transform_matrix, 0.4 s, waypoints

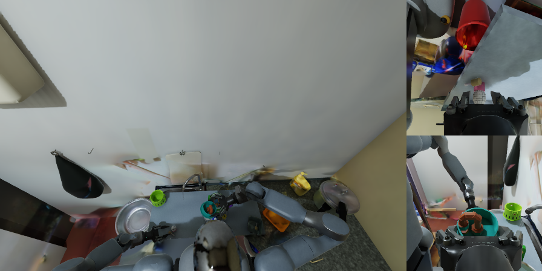R 297 -9 331, -12 88 -46, 99 10 -8, 86. L 258 272 65, 29 -82 -50, 94 33 0, 45. Camera -41 38 1313, 70 -3 -72, -5 -100 -1
right matrix: 0.024 0.992 -0.124 0.297 0.470 0.098 0.877 -0.009 0.882 -0.080 -0.464 0.331; gripper: 0.086
left matrix: -0.162 0.945 0.285 0.258 0.476 0.328 -0.816 0.272 -0.864 0.003 -0.503 0.065; gripper: 0.045

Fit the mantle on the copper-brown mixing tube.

right matrix: 0.024 0.992 -0.124 0.297 0.471 0.098 0.877 -0.009 0.882 -0.079 -0.464 0.330; gripper: 0.071
left matrix: -0.162 0.945 0.285 0.266 0.476 0.328 -0.816 0.244 -0.864 0.003 -0.503 0.050; gripper: 0.043
